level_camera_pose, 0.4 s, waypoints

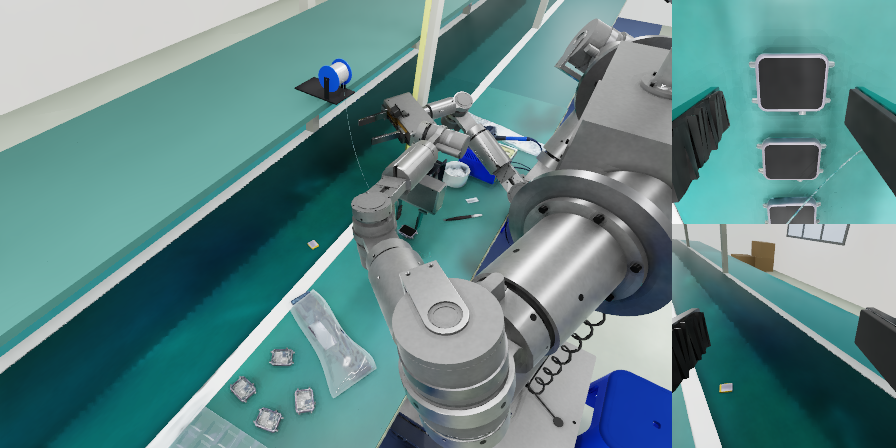R 93 623 987, -93 10 -36, -37 -12 92, 77. L 215 849 865, 0 100 0, 79 0 -61, 59. Camera 904, 0 71 71, 100 0 0
R523656497407510464463488592077 L554712466500600500579500439059

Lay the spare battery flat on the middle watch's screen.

R523656497407510463462488592078 L521715464502600500570499428058
